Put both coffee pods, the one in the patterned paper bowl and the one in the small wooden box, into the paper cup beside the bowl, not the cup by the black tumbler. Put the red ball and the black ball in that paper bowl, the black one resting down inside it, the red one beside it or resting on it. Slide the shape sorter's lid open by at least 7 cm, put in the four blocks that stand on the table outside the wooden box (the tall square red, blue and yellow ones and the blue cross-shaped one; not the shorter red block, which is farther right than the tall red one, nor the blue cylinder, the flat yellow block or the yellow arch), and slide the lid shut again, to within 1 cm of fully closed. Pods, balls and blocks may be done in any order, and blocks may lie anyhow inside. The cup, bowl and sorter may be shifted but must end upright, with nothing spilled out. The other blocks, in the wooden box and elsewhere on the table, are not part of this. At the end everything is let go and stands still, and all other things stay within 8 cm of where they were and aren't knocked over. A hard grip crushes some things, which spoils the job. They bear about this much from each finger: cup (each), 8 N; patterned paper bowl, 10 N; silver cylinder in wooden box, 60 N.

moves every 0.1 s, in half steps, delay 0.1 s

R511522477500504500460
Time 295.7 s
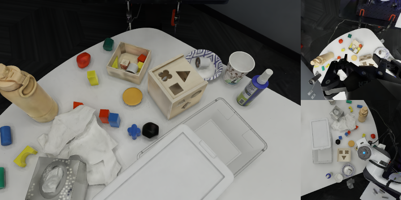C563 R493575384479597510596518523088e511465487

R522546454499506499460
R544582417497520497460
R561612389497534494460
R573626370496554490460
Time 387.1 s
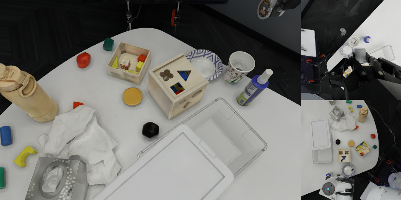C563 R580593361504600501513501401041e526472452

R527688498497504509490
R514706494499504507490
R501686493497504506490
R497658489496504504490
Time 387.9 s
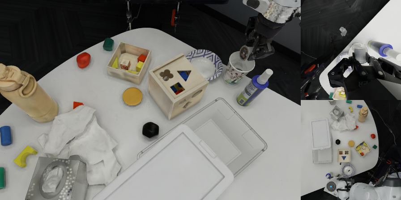C563 R585640364502600503513503401041e540490430

R487484496493502504490
R487480496493502504490
R486482497494502506490
R486482497494502506490
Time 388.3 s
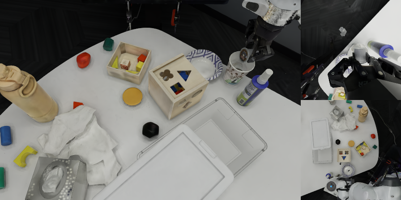C563 R585641363502600503513502401041e541491429

R486482497494502506490
R489482500
R490484504
R492490509
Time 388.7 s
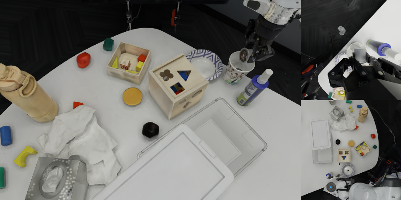C563 R585639362500600501512501401041e541490429

R492496509
R494500506
hold
hold
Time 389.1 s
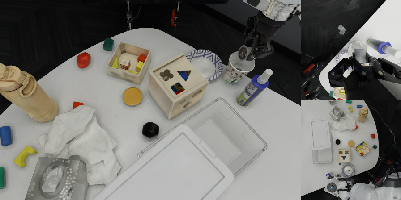C563 R583638363500600500512500401041e540489431

hold
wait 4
R501538496
R501576493
R503586491
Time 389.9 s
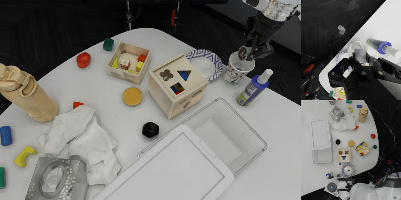C563 R583639363500600500512500401041e541490430

R504586490
R506558491
R504532493
R506514491
